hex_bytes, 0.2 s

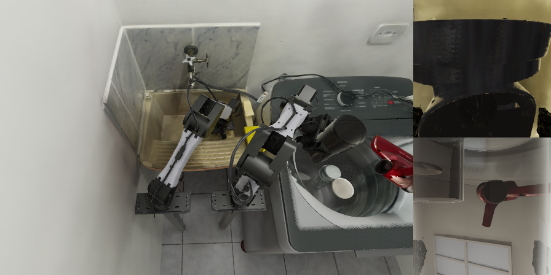R 434 685 344, 82 40 -40, 46 -6 89, 84. L 81 1042 602, -9 97 24, 97 4 23, 90. Camera 1088, 1 88 47, 100 -1 0

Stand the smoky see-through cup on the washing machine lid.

7F97F98008008008005DB8028027FB8008008000DA
